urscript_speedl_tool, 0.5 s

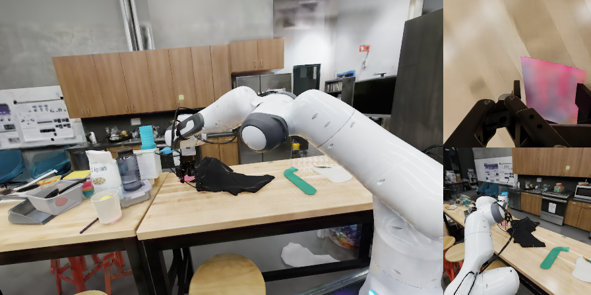R -226 377 869, -17 98 10, 44 -2 90, 61. Camera 451, -2 25 97, 100 9 0

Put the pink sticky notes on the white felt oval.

speedl(in_tool([-0.134, 0.043, -0.040, 0.00, 0.00, 0.00]), a=5)
rq_move(196)
